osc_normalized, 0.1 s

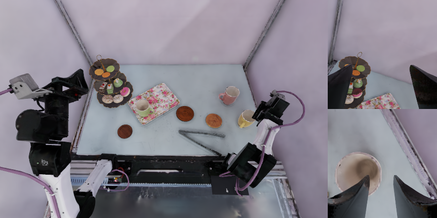R 253 -490 142, 63 -37 -68, -50 -87 0, 32. L 178 326 553, 95 16 26, 6 -93 37, 83. Camera -176 9 951, 51 2 -86, 1 -100 -2

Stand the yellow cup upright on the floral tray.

[0.006, 0.003, -0.018, 0.009, 0.002, 0.000, 0.23, 0.000, 0.000, 0.000, -0.005, 0.000, 0.001, -1.00]
